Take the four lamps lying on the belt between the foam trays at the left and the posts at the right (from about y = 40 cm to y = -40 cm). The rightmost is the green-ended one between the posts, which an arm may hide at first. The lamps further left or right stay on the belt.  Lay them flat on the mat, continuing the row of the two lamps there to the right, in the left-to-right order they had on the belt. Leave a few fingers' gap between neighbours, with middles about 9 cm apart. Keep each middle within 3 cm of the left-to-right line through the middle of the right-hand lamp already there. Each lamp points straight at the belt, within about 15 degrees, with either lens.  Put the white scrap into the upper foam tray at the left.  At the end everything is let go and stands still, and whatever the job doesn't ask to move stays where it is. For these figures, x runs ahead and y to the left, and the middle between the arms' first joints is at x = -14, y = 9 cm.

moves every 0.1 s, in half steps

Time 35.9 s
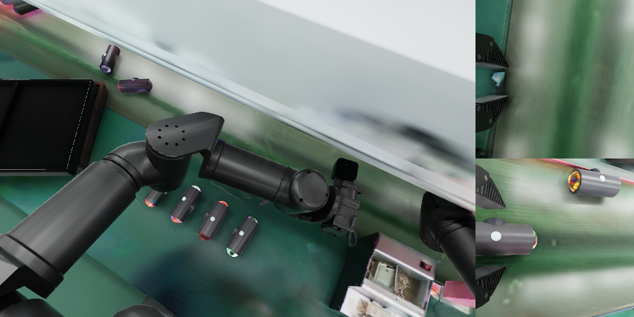C565 R644685284546587486453511412075e590596223 L560688290506600506593496464037e470604299

R497506497 L497508499
R500504496 L499508498
L499510498
R500500500 L500500500
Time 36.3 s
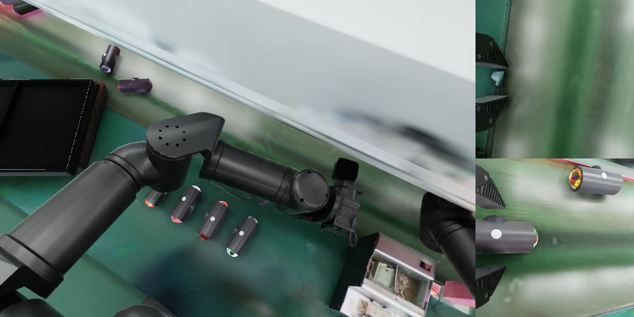C565 R644685284546588486453511413075e590596223 L561688290507600506593496464038e470604299

L500500500
hold
hold
hold
hold
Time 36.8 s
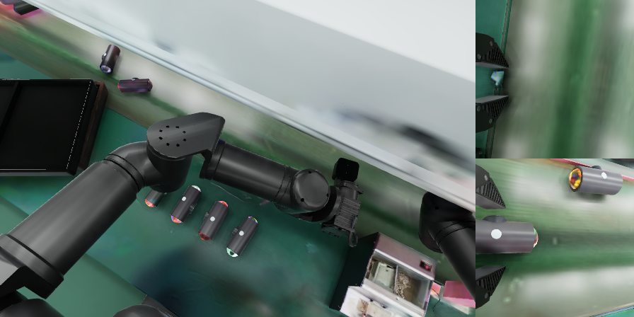C565 R644685284546588486452511413075e590597223 L561688290506600506593496464038e470604299

R500500500500500500460 L500500500500500500462
R500500500500500500460 L500500500500500500462
R500500500500500500460 L499502498500500500471
R499500498500500500460 L499502498500500500477
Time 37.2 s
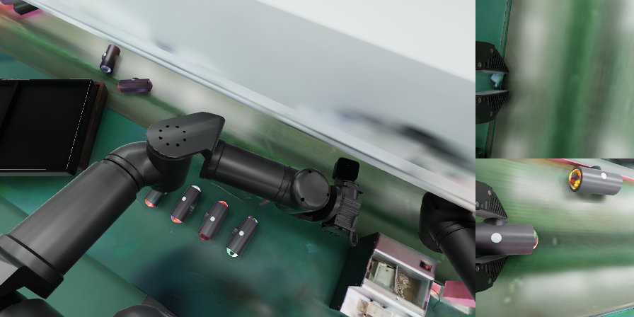C565 R644685284546588486453511413049e590597223 L561688291506600506593496464023e470603299

R500500500500500500460 L499502498500500500477
R500500500500500500460 L499502498500500500477
R500500500500500500460
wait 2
R498492501 L494490500
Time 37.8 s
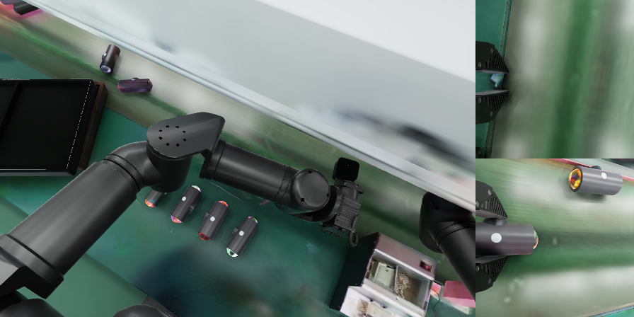C565 R644685284546588486453510413049e591596222 L561688290506600506593496464023e469603300

R496482500 L488478503
R486470504500496500490 L464466513500500496490
R479462511501490497490 L448456522503498492490
R473464514501490497490 L441458520504498494490
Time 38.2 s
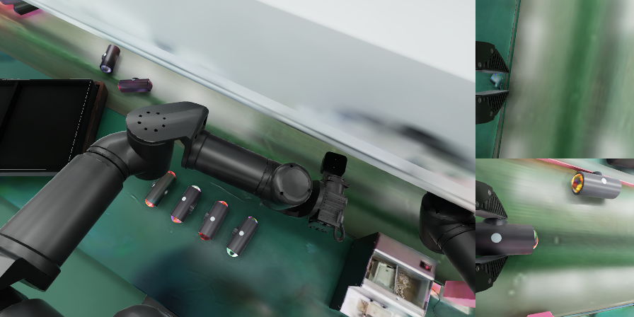C565 R640681284546588487456510411049e593594220 L552683293508599507593495465023e460602305

R467470514502488499490 L443462513501500493490
R463474516502486499490 L439470519503500492490
R463478516500486500490 L436474523503500492490e425474534
R462482518499486498490 L435476516503500492490e426470529
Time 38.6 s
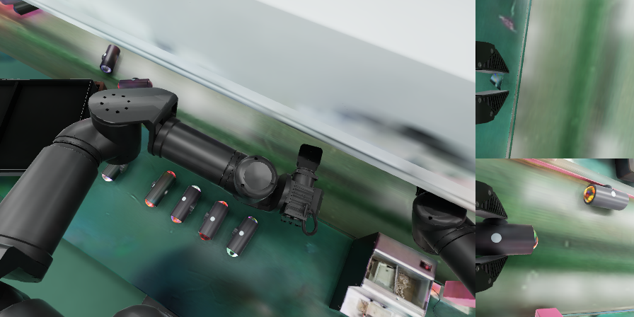C565 R633677286547588491464509407049e594591218 L540678296514599508593490465023e446600312

R462484518501486497490 L431478522504500494490
R459486517502486499490e502478506 L432482520502500495490
R459488517502486499490e501476508 L432482520503500492490
R462484523501486497490 L432484520503500492490
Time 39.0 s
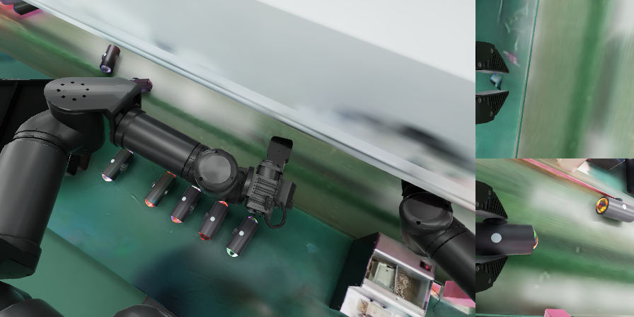C565 R624675289548587495473510404049e595588219 L526675300518598510593486465023e429597315

R457488522501486497490 L432486518502498495490
R458490520501486497490 L432486520504498494490
R457492521500484500490 L431486521504500494490
R458492520500484500490 L430488519502500495490
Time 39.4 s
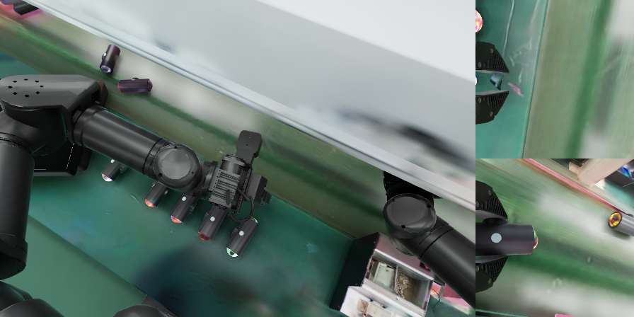C565 R616674293549587500483509402049e594587220 L512674303522597511592483466023e412595314

R459492522501484497490 L432486520503498492490
R457494521501486497490e493480518 L431488521503498492490
R455494521502486499490e491478521 L430490519502498495490
R457488522501484497490 L431488521502498495490
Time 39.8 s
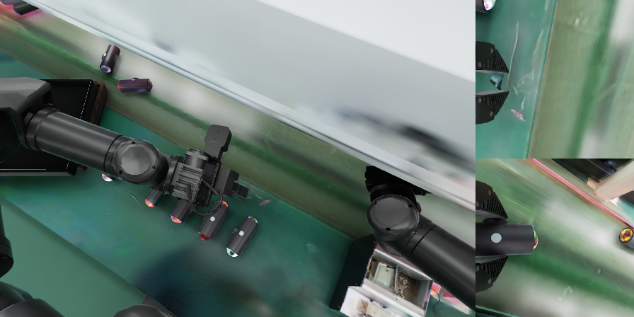C565 R607674296549587505493509401049e593584223 L498672307527595513592479466023e394592308

R458490518502484499490 L431488522504498494490
R457494516502484499490 L431488522504498494490
R457494516502484499490 L432490520
R454494515502484499490 L431490522503498497490
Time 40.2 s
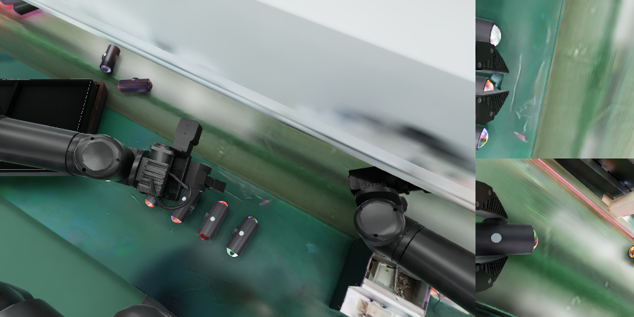C565 R598673298549587510504510401049e592583225 L485671311530594514591476467023e379588298

R455492512502484499490e491482515 L433488526
R454494509502484499490e493480514 L430488525503498497490
R454490509501482497490 L431486527
R456492508501482497490 L432488529503498497490
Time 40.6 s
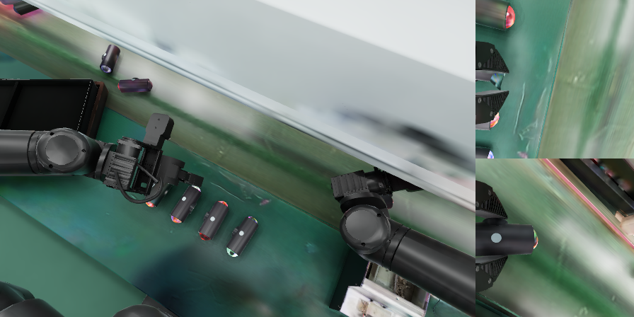C565 R589673299547587516515510402049e591581227 L471669314532593515591474467023e367584286

R454494504502482499490 L433486532
R454494500502482499490 L430486534
R454494498500484500490 L433486532
R455494497500484500490 L432486533e476472454
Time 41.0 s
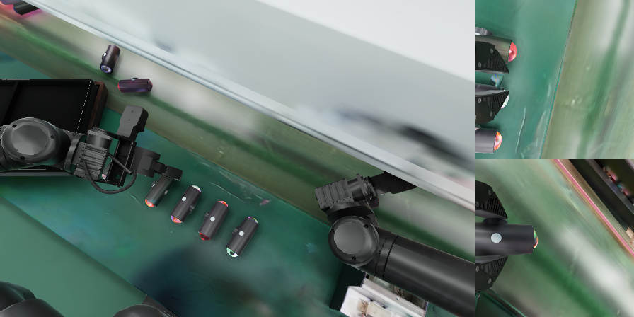C565 R580673298545587521527509404049e590580228 L457668318534593515590473467023e360581275

R455492495502482499490e495480509 L430486534e479468457
R456494493502482499490e495478509 L427490533503496501490
R455492491502482499490 L428492530
R457492490503482501490 L428490530501498502490
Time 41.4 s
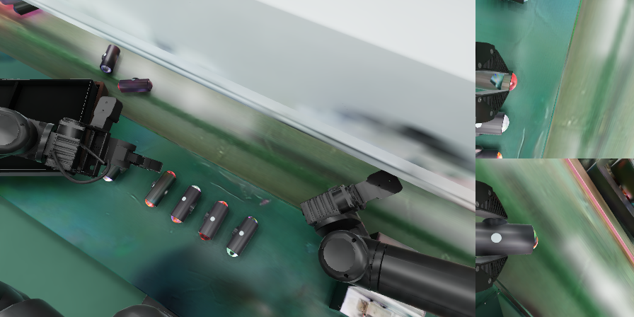C565 R571672296542587527538509408049e590577229 L444666323534593515590473467022e357577267

R458494487501484502490 L430488534500498504490
R460494487500484500490 L431486538
R458494483502484499490 L429486537502498504490
R458494483502484499490 L428486535
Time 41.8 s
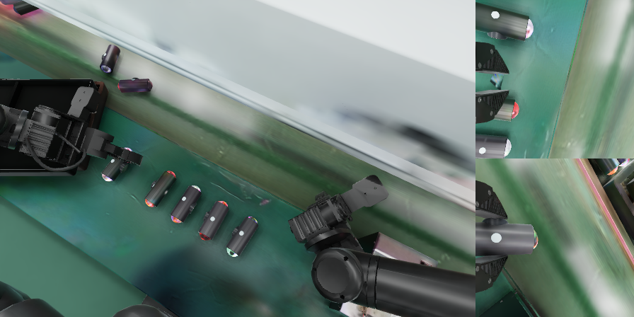C565 R563672293539587531548510413049e589576229 L430665328531594514591474468022e355575264

R460494478500484500490e494482507 L431484538502498506490e500480496
R461494480500482500490e494480507 L430486536500498506490e503480501
R461494480500482500490 L429488532499498507490
R461494480501484502490 L427488533499498507490
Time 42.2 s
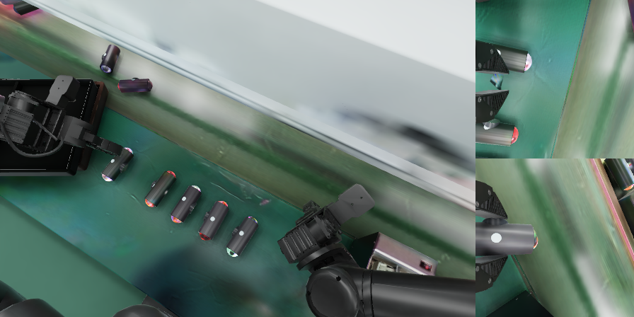C565 R555671288535587535558509419049e588574230 L416663334528595513592477468022e356573264

R460496478503484501490 L429488537499500509490
R462496477503484501490 L434488534499500509490
R461498475500484500490 L436488534499498507490
R460498478500484500490 L432490535499498507490
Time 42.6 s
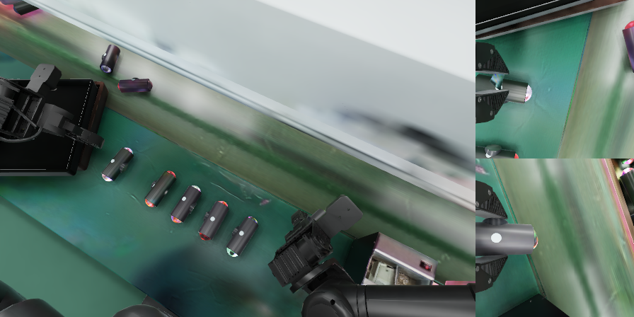C565 R547671283530587539566510426049e587573232 L402662339522597511593482469022e356573266

R460500478500484500490 L432490535499498507490
R462502477500484500490 L434490534499498507490e509488520
R461502475500484500490e480490524 L434490534499500507490e509486522
R461502475500486500490e476490525 L433494531497500508490
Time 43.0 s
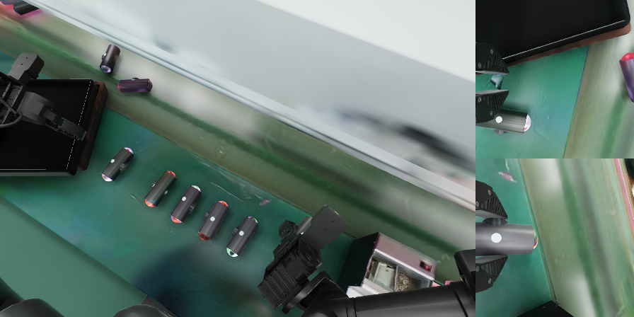C565 R540672278526587541574510433049e584573235 L389661345517598509594486469022e358572270

R460504478500484500490 L435496532499498507490
R460508478500484500490 L434496534499498507490
R462510477500486500490 L437498531499498507490
R462516477498486501490 L439502530499498507490e514494527
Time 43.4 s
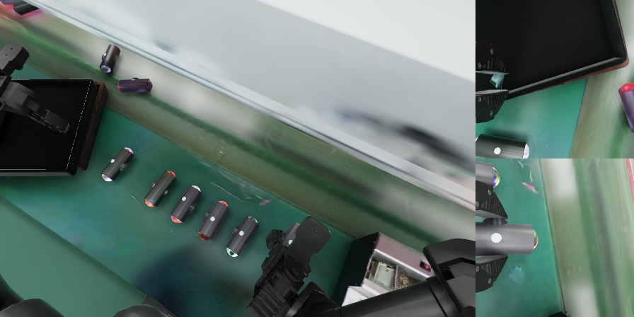C565 R532674273521587544580510441049e579574240 L375661351512599507595491470022e360572275

R462522477499486503490 L434508530497500508490e514494529
R465522478501486502490 L434510530497500508490
R479514485500492500490 L464506517
R485518491498494501490e496522502 L473512514500498504490
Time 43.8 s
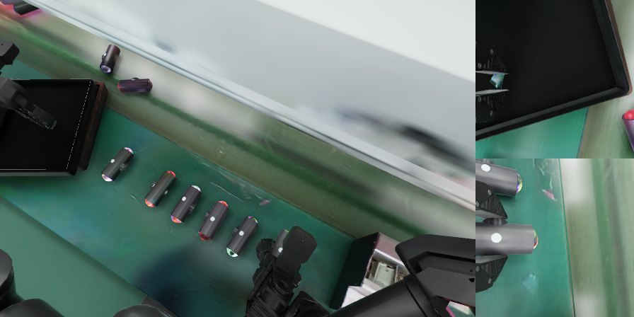C565 R527677270518588545585510448049e575577243 L365663355508600505595494470022e362573279

R485520495e499528498 L472520516
R487522495500496500490 L472522516
R488518497 L475518513499498503490
R490516498 L480516509
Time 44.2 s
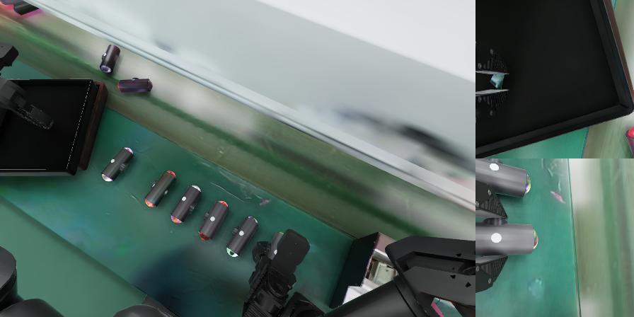C565 R525681269517588545586510449049e574581244 L360667357506600504595496470022e364575282

R492512497500498500490e502520495 L487512510
R493508499e509518492 L487506510501500502490
R496508500 L492510506
R494506502 L498512505
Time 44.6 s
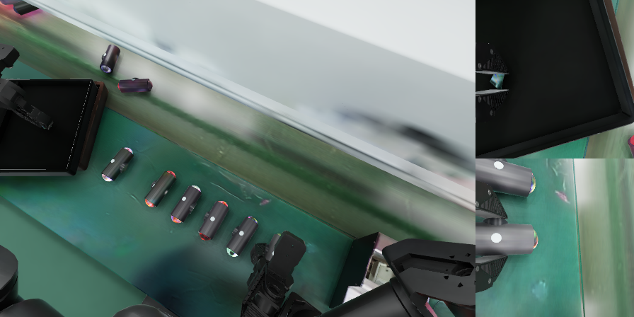C565 R524683268516588545586509450049e575585243 L358670358505600504595496470021e365577284

R496508502 L497514503
R497508503 L499514503
R497504503 L499506503
R497500503e507504495
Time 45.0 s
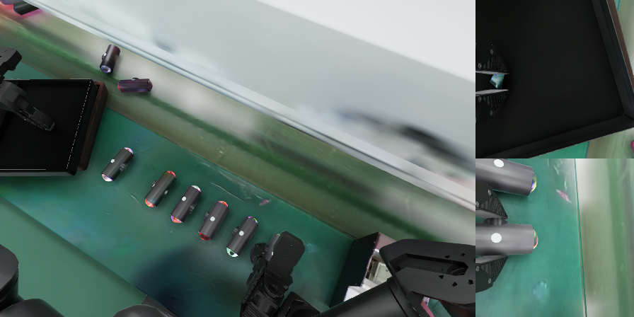C565 R524685268516588545586509450049e574586243 L357672358505600504595496470021e365577284

Re508504494
hold
hold
hold
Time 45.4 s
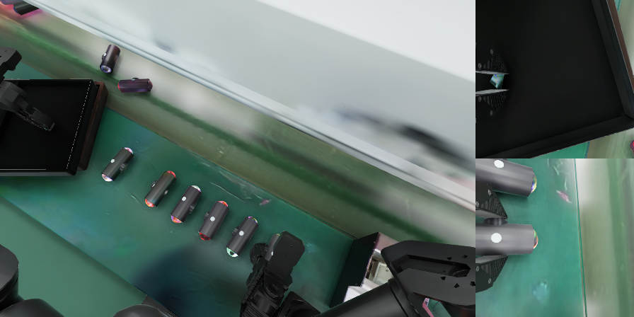C565 R523685269516588545586510450049e575586243 L357672358505600504595496470021e365577284

R498498501501498502527 L501498502501500502534
R500498500500498500527 L501498502501500502534
R501488497500500500525 L503486501500500500531
R502476499500500500512 L501474502500500500514
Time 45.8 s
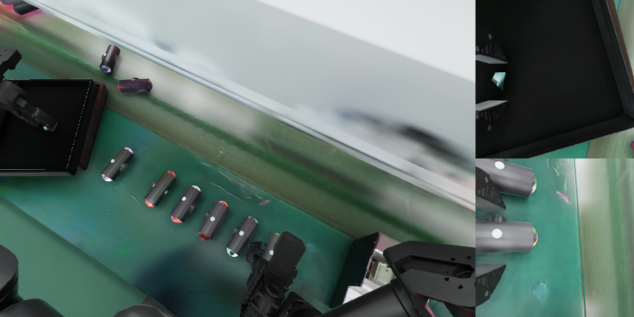C565 R523683268516588545586510450073e576585242 L357671358504600503595497470052e365577284

R502456499 L499456503
R504444500 L499442503
R503438501 L500436504
R503436501 L500436504
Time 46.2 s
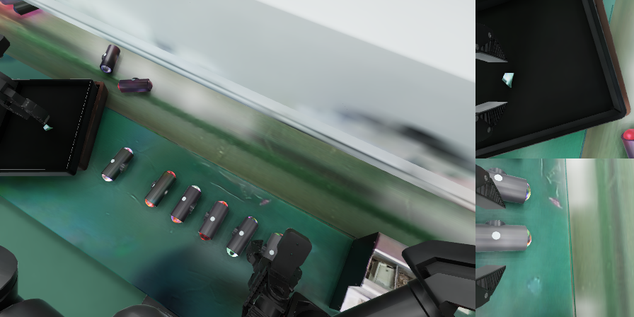C565 R524673268516588545586510450075e578578241 L357660359505600503595497470054e364575283

R501436502 L499438503
R501436502 L498440501
R499460503 L500464500
R500484504 L498488501e499486498
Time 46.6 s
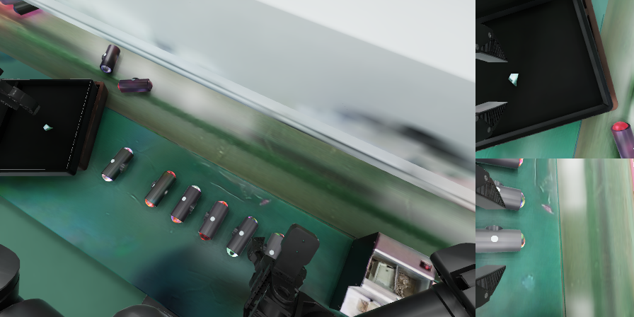C565 R524663268516588545586510450075e581571239 L358651359505600504595496470054e364572282

Le499488498
L493498499
L495498498
L496498500
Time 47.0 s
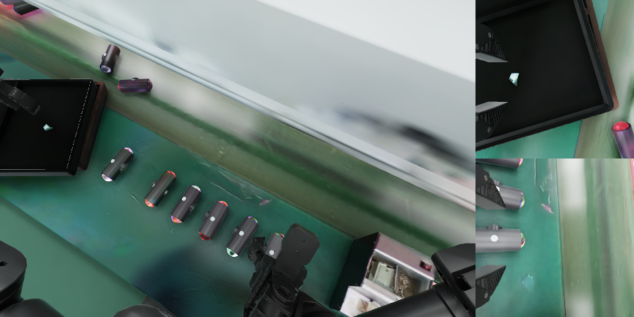C565 R524663268516588545586510450075e581571239 L357650359505600504595497470054e364571282

hold
hold
hold
hold
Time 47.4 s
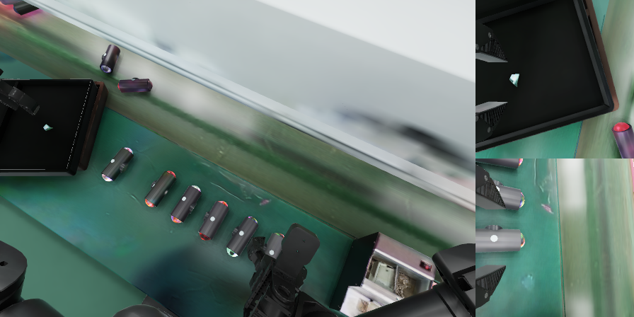C565 R524663268516588545586510451075e581571239 L357650359504600504595497470054e364571282

hold
hold
hold
hold
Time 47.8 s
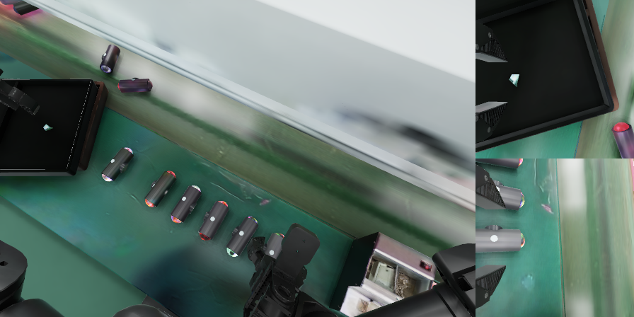C565 R524663268516588545586510451075e581571239 L357650359504600504595497470054e364571282

hold
hold
hold
hold
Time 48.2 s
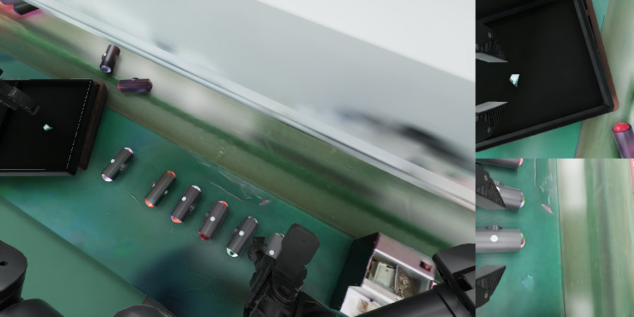C565 R524663268516588545586510451075e581571239 L357650359504600504595497470054e364571282

hold
